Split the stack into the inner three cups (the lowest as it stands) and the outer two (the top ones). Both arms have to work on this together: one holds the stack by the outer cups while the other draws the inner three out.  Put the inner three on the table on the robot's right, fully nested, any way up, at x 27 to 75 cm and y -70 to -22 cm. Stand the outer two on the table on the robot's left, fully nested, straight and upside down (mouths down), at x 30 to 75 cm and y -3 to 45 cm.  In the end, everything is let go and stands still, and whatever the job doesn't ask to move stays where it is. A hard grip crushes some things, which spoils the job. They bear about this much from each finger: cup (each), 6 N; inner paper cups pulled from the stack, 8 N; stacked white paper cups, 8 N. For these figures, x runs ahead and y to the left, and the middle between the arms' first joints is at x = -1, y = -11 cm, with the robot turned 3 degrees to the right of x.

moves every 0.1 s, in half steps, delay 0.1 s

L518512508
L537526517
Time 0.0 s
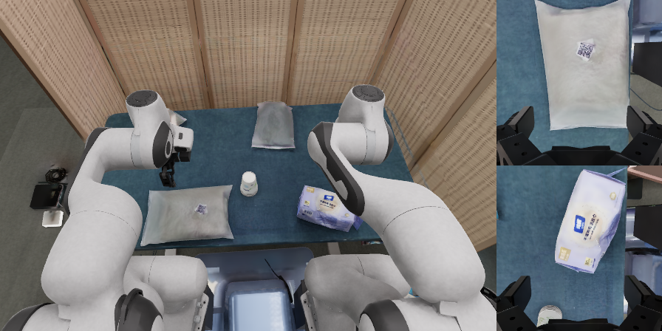C558 R564704378499600502500502400085e566622257 L439706375501600500500500400085e441622256

L559542526
L577558534498496499500
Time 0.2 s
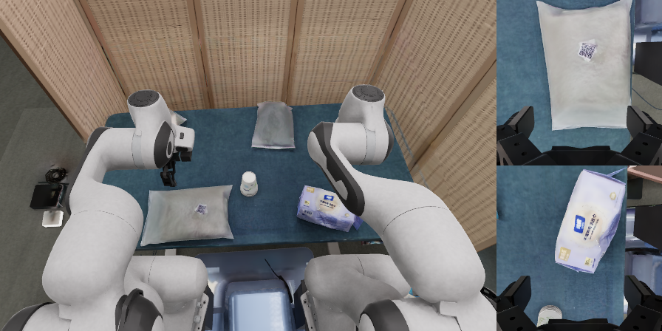C558 R564704378499600502500502400085e566622257 L441706376500600502500502400085e441622256

L583568536496496499500
L586572539494496498500
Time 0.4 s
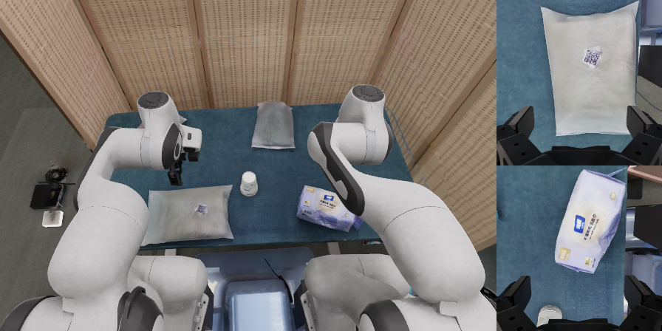C558 R564704378499600502500502400085e566622257 L444707377499600503500503400085e441621257

L586574539495496496500
L584570539495496496500
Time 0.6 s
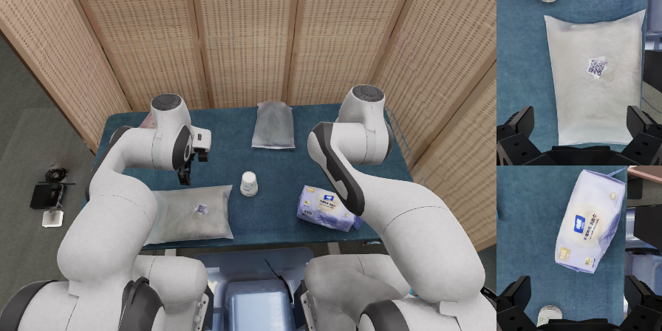C558 R564704378499600502500502400085e566622257 L450711380499600503500503400085e441620262

L584568539495494496500
L585566541495494496500
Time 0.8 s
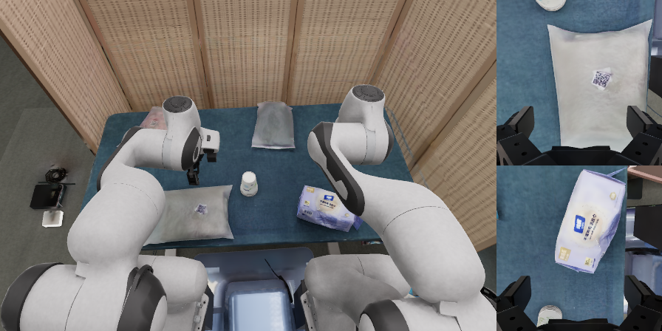C558 R564704378499600502500502400085e566622257 L457717383499600503501503400085e442617268

L585562541495496496500
L587562544493496496500
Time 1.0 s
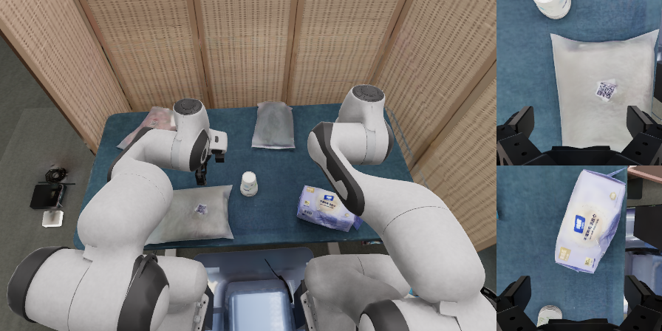C558 R564704378499600502500502400085e566622257 L462721385499600503502503400085e443616273

L588564545493496496500
L587564544493494496500
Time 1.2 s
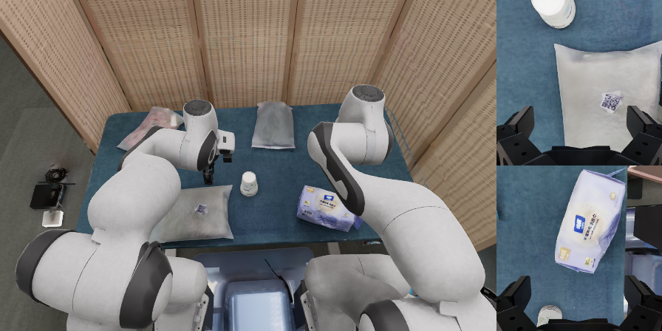C558 R564704378499600502500502400085e566622257 L467724387499600503502503400085e444615278

L588566545495494496500
L591568543495494496500
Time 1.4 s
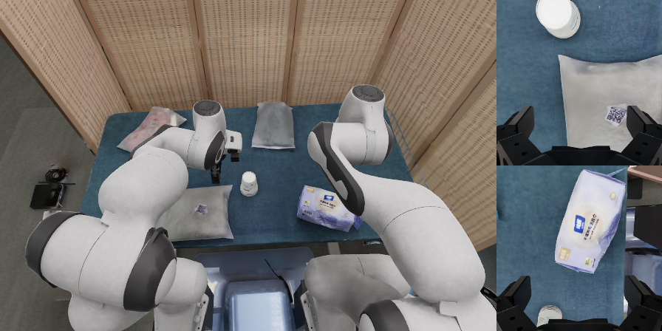C558 R564704378499600502500502400085e566622257 L473728390499600502503503400085e445614285

L587566542494496498500
L585566541494496498500
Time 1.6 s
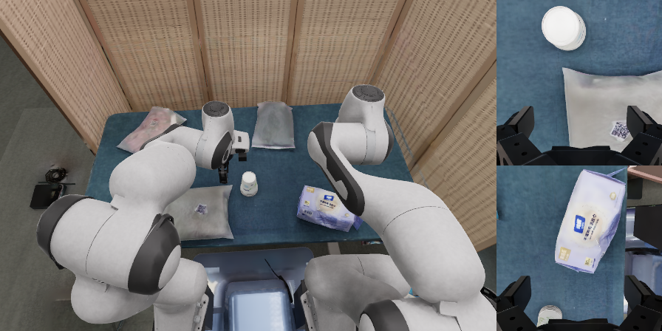C558 R564704378499600502500502400085e566622257 L478732392500600502504502400085e446614291

L576562543
L567558539
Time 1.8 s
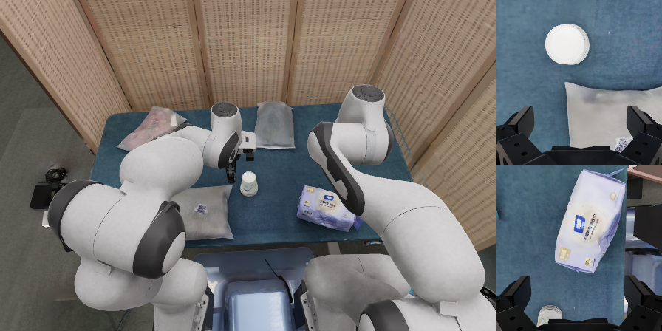C558 R564704378499600502500502400085e566622257 L484735394500600502505502400085e447614297

L556552536
L544542527
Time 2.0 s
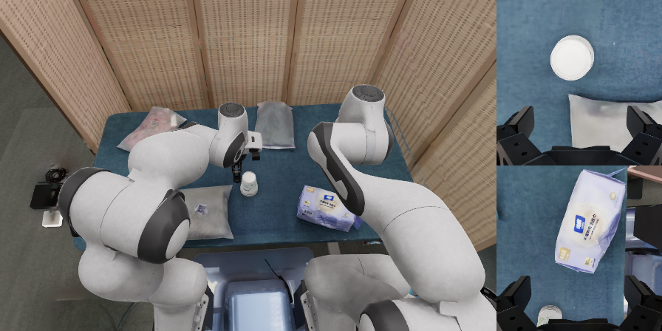C558 R564704378499600502500502400085e566622257 L488738396501600501505501400085e448614302

L537536523
L531530521
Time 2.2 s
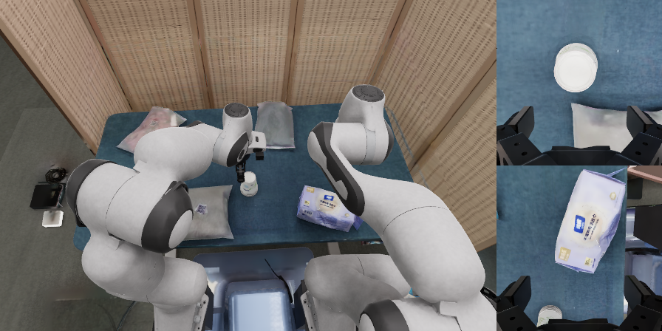C558 R564704378499600502500502400085e566622257 L491741398501600501505500400085e449615307

L528528518
L526526517
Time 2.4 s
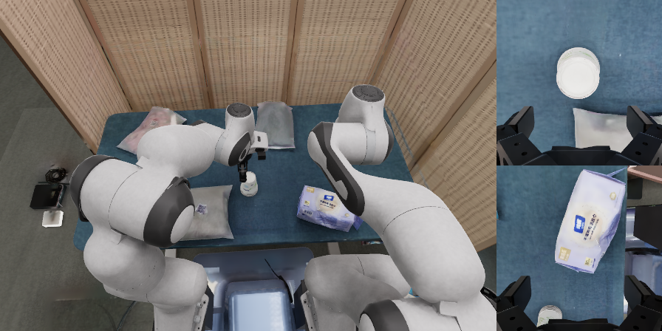C558 R564704378499600502500502400085e566622257 L493742399501600500505500400085e450616309

L527526515
L525526515
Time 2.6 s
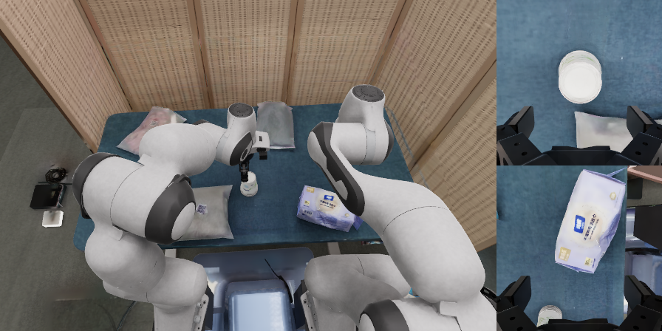C558 R564704378499600502500502400085e566622257 L494743400501600500505500400085e450616311

L525528515499498502500
L523526514
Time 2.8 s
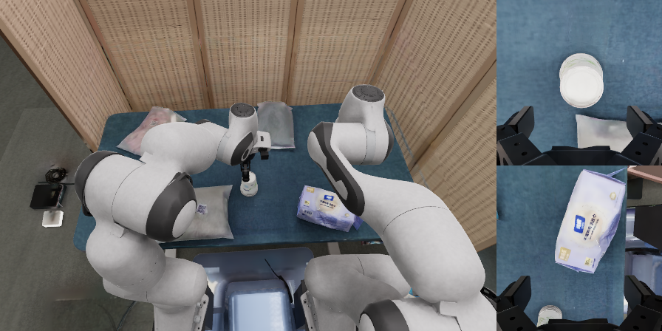C558 R564704378499600502500502400085e566622257 L495743400501600500505500400085e450616312

L519524513
L516520510
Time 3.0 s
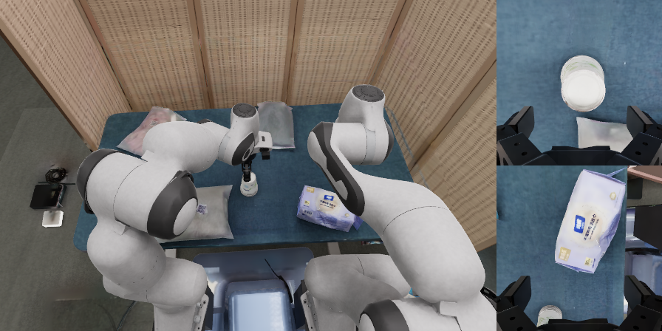C558 R564704378499600502500502400085e566622257 L496744401500600501506501400085e450617313

L512518508
L510516508
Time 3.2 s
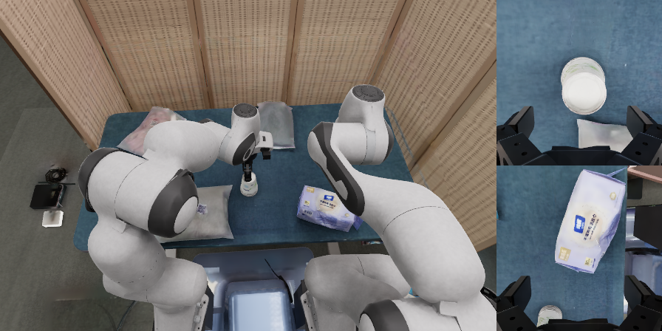C558 R564704378499600502500502400085e566622257 L497744401500600500506500400085e451617314

L508516507
L508516507
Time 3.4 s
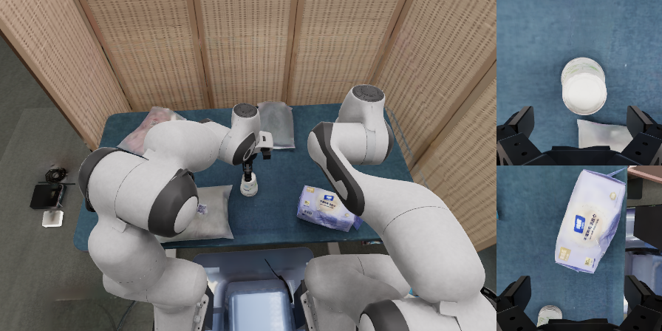C558 R564704378499600502500502400085e566622257 L497745401500600500506500400085e451617314

L509514505
L507512504
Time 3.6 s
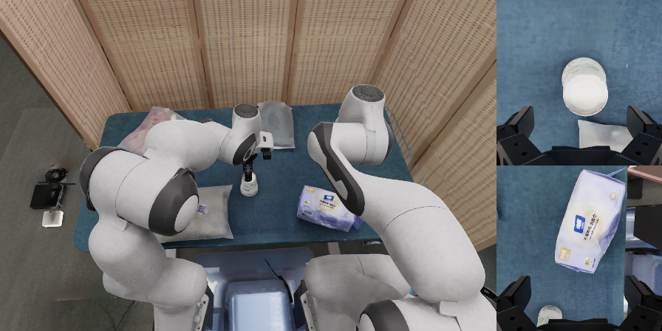C558 R564704378499600502500502400085e566622257 L497745401500600501506501400085e451617314

L505506504
hold
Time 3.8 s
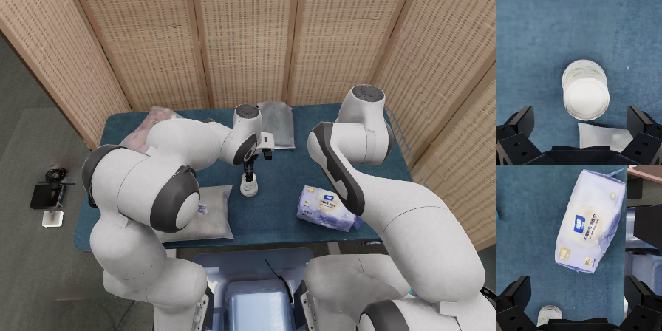C558 R564704378499600502500502400085e566622257 L498747402500600500506500400085e451618316

hold
L496496499
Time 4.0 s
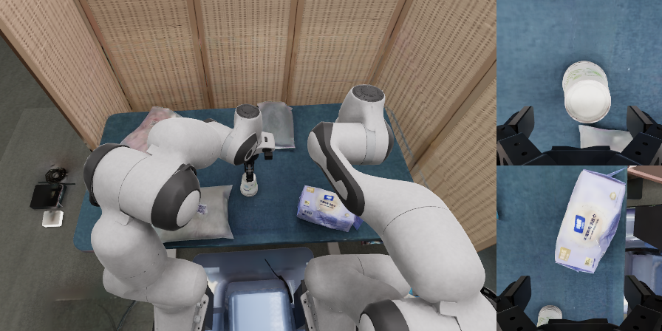C558 R564704378499600502500502400085e566622257 L498747402500600500506500400085e451618317

L497496497
L497496497
L497496497
L497496497
L497496497
L497496497
L497496497
L497502495500508500500
L499508491500518500500
L499518489500532500500
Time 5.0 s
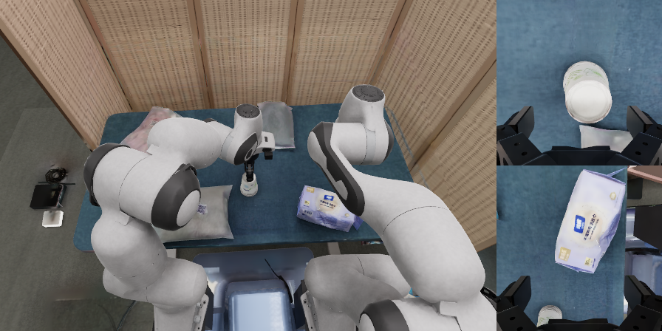C558 R564704378499600502500502400085e566622257 L498747402500600500505500400085e451618317

L501528485500544500500
L501536485500552500500
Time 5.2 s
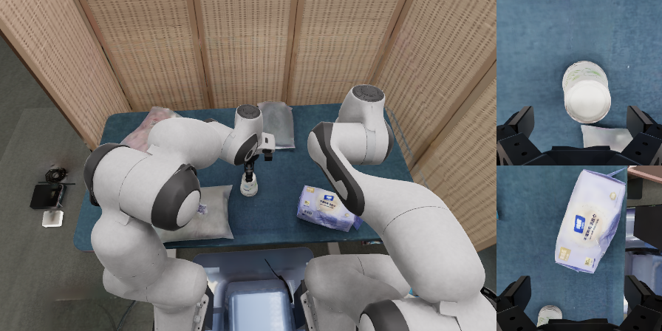C558 R564704378499600502500502400085e566622257 L498747402500600500501500400085e451618317

L502544488498554499500
L503548492499554497500
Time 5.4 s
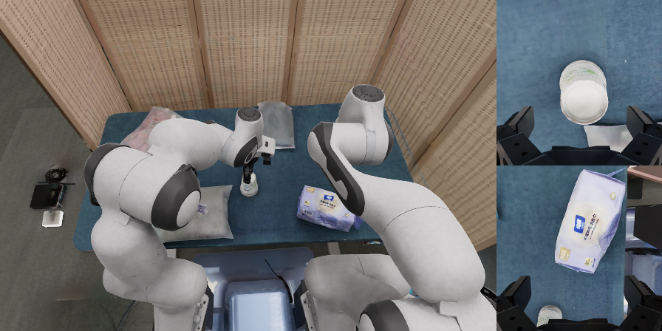C558 R564704378499600502500502400085e566622257 L498748401499600501489500401085e451618317

L503550497499554497500
L503552499499556497500
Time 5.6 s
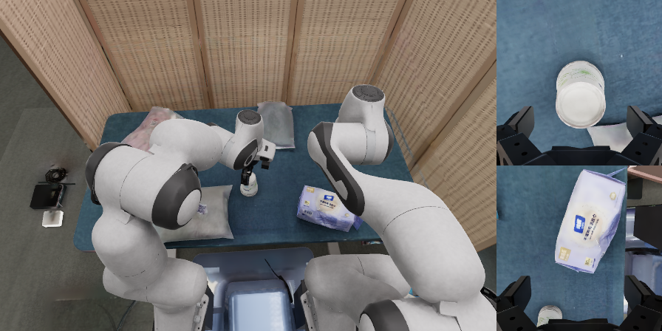C558 R564704378499600502500502400085e566622257 L498751400499600501473500404085e452618318

L502552501497556497500
L500552500497554497500
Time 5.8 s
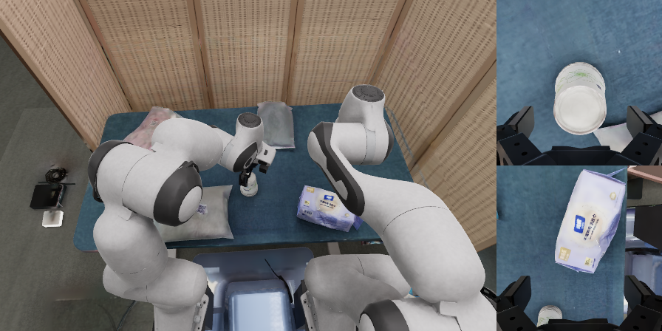C558 R564704378499600502500502400085e566622257 L499754400499600501461500408085e452619320

L499552502497554497500
L499548504499548497500
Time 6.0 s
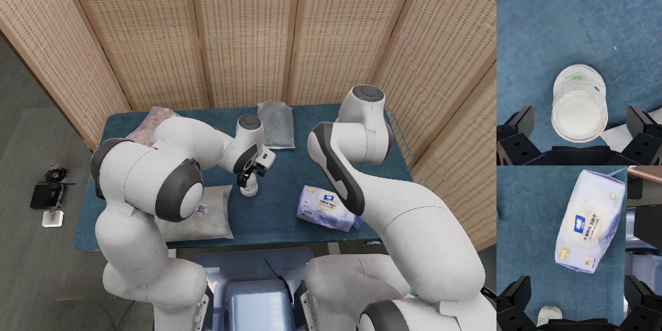C558 R564704378499600502500502400085e566622257 L499756400499600501449500414085e452620322

L499544504499542497500
L499538504499528497477
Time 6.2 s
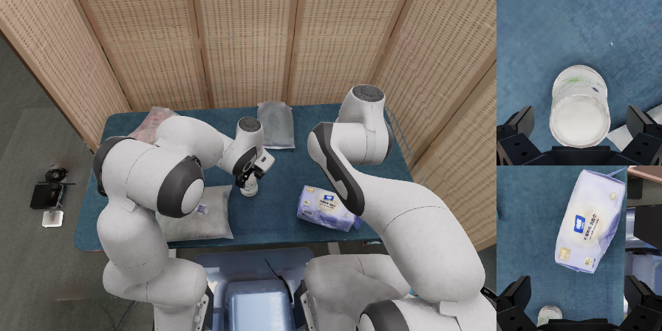C558 R564704378499600502500502400085e566622257 L499759400499600501439500421085e452621324

L499534502499518497477
L499528502499510497479
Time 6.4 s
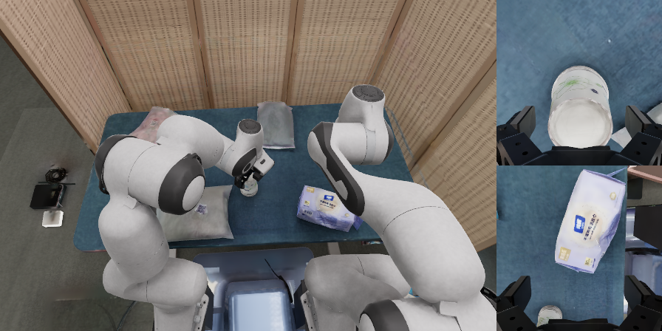C558 R564704378499600502500502400085e566622257 L499761400499600501434500424075e452621326

L499524504499508497495
L497526503499506497500
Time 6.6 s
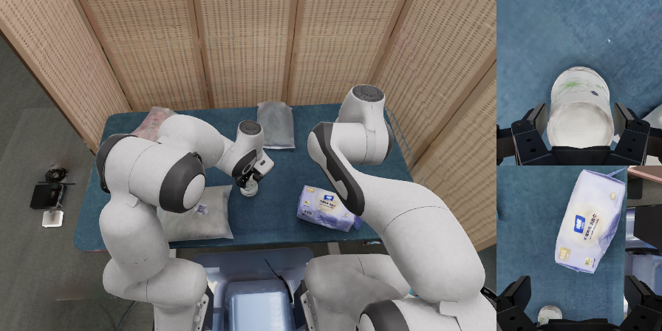C558 R564704378499600502500502400085e566622257 L499762400499600501433500425062e452622326

L497528503497506497500
L497530503
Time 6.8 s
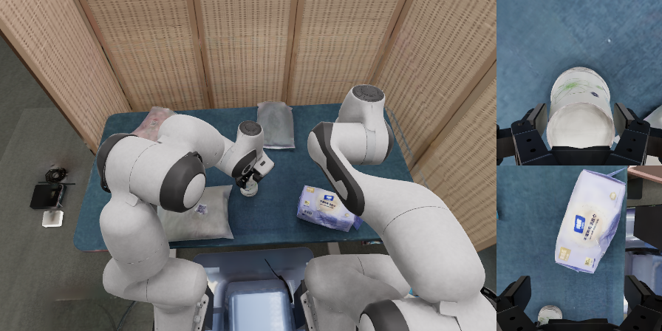C558 R564704378499600502500502400085e566622257 L499762400499600501433500426062e452622327

L497532503
L496528505
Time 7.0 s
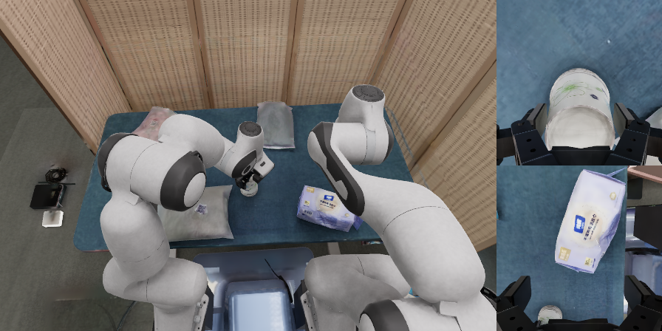C558 R564704378499600502500502400085e566622257 L499763399499600500433499426062e453622328

L496522507
L496518507
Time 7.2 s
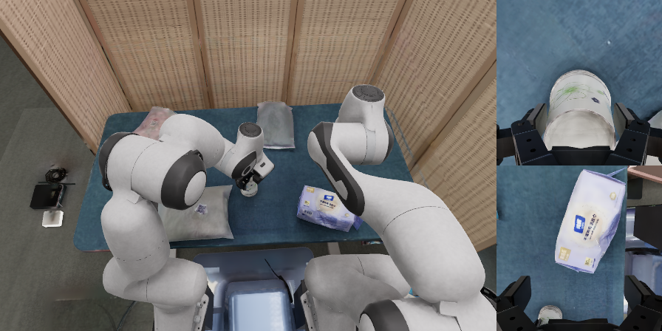C558 R564704378499600502500502400085e566622257 L499764399499600500432499426062e453623328

L495516509
L495516509
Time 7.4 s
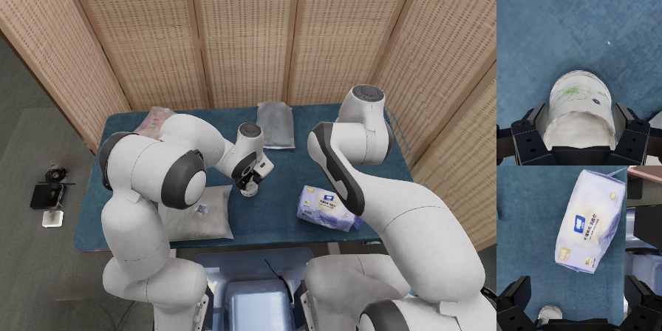C558 R564704378499600502500502400085e566622257 L499765399499600500432499426062e453623329

L495516509
L496514507
L498512506
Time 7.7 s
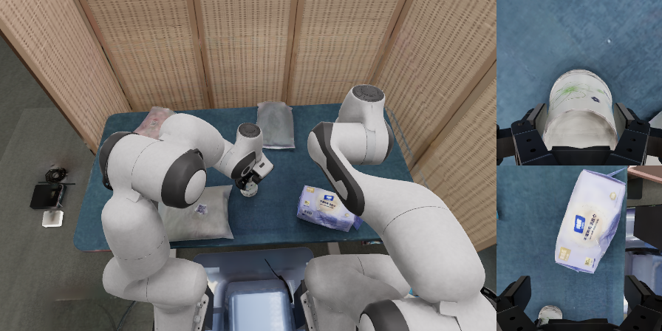C558 R564704378499600502500502400085e566622257 L499765400500600500432500427062e452623329

L501508504
L501506503
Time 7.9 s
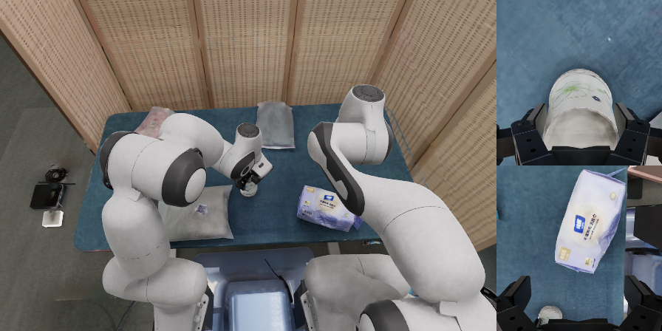C558 R564704378499600502500502400085e566622257 L499766400500600500431500427062e452623330

L501504503
L501504503
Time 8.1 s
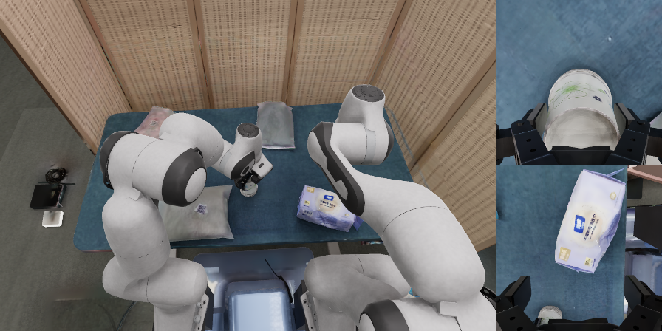C558 R564704378499600502500502400085e566622257 L499766400500600500431500427062e452623330

hold
hold
